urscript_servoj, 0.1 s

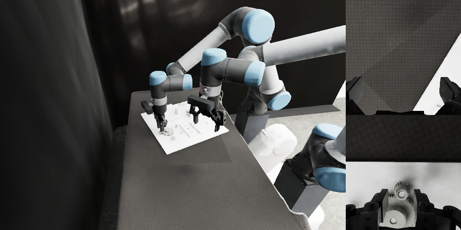R joints -178 -60 97 -128 -90 -17, 620 -99 52, 0 0 -100, 32 -95 0, 30. L joints -213 -92 113 -111 -90 -78, 449 119 207, 0 0 -100, 71 -70 0, 85. Camera 672 709 696, -12 -81 -57, -99 15 -1
servoj([-3.1150, -1.0405, 1.7002, -2.2288, -1.5718, -0.2944]) # right
rq_move(165) # right
servoj([-3.7161, -1.6080, 1.9773, -1.9325, -1.5715, -1.3657]) # left
rq_move(1) # left

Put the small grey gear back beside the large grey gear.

servoj([-3.1167, -1.0262, 1.7115, -2.2540, -1.5709, -0.2963]) # right
rq_move(164) # right
